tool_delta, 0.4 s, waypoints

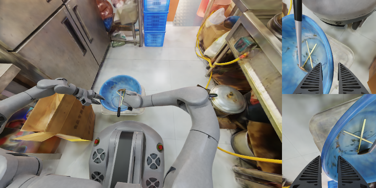R -66 807 416, 7 87 48, -94 -10 32, 52. L -387 804 382, 36 92 12, -79 37 -48, 50. Camera 1208, -4 87 49, 100 4 0

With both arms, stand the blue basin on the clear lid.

R501499471500499500501 L500501471500499499501
